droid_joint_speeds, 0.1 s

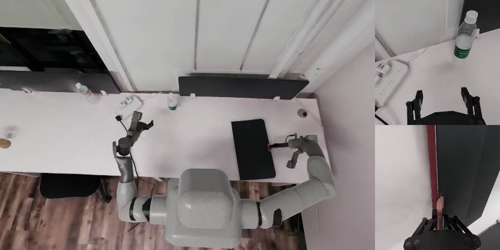R joints 61 65 -100 -47 -104 -41 -55, 376 -473 37, 10 48 -87, -9 88 47, 9. L joints 8 25 -18 -116 -10 56 -32, 471 323 194, 79 -22 -57, -27 -96 0, 72. Camera 41 56 1300, 35 2 -94, 4 -100 0

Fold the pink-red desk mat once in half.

[-0.01, 0.00, 0.00, -0.02, 0.01, 0.00, 0.01, 1.00, 0.00, 0.00, 0.00, 0.00, 0.00, 0.00, 0.00, 0.00]
